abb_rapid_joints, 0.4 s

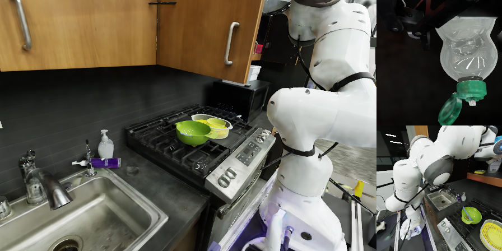R joints 106 -37 -98 -91 48 168 92, 806 -145 846, 93 36 -10, -36 93 0, 88. Camera 0 515 727, 56 -72 -41, -76 -64 9
MoveAbsJ [105.7,-37.3,-98.1,-90.6,48.3,168.4,92.2], vmax, fine, tool0;
g_MoveTo 88.0;

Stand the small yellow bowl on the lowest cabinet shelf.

MoveAbsJ [86.8,-33.9,-85.7,-101.4,50.3,164.1,92.4], vmax, fine, tool0;
g_MoveTo 48.6;
